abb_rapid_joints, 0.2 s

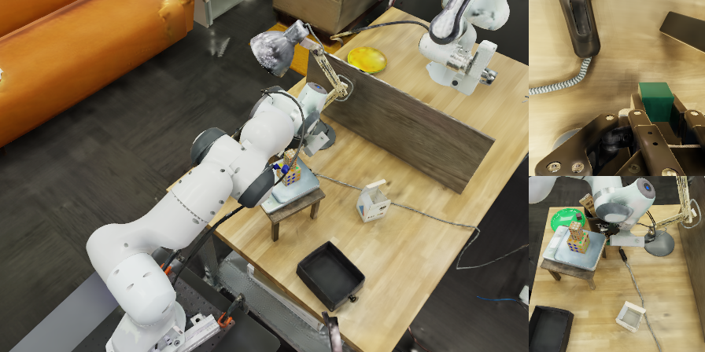R joints -10 65 22 -63 -10 106 -87, 665 88 40, -35 15 -93, -94 -10 33, 25. Camera -133 -480 1295, 47 37 -80, 62 -78 0
MoveAbsJ [-9.8,64.9,22.5,-63.3,-10.0,106.1,-87.2], vmax, fine, tool0;
g_MoveTo 25.2;

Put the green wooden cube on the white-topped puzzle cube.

MoveAbsJ [-10.0,64.8,22.4,-63.5,-10.1,106.3,-87.3], vmax, fine, tool0;
g_MoveTo 0.1;
